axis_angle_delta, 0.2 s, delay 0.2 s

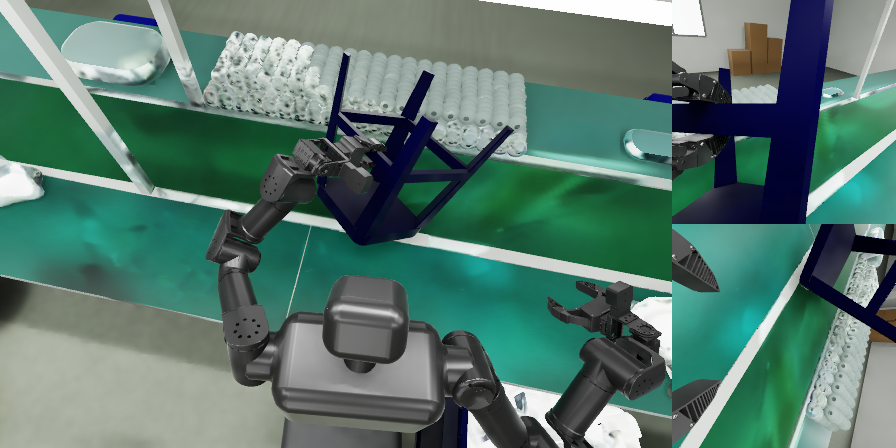R 263 -548 226, 71 39 -59, 50 -87 2, 94. L 540 -26 410, 52 -69 -50, -41 31 -86, 28. Camera -132 50 1244, 47 2 -88, 8 -100 2

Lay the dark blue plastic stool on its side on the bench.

left position: 0.6 1.7 -2.5; rotation: -0.32 -0.06 0.94 15.6; gripper: 0.0
